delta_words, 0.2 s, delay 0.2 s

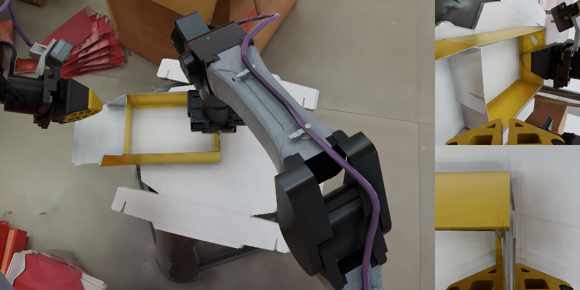R 1 674 280, 1 100 -1, 100 -1 2, 3. L -206 601 290, 85 52 8, 52 -85 -1, 0. Camera 700, 0 94 34, 100 0 0

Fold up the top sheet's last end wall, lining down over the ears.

R right 0 close 3 L left 53 down 23 near 12 tipnear 4 cw 2
